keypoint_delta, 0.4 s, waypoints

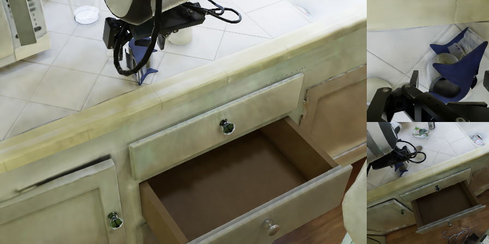R -88 713 864, -11 99 13, -90 -4 -43, 87. Camera 757, 0 73 68, 100 0 0

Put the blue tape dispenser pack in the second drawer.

R502501498496498501505500503
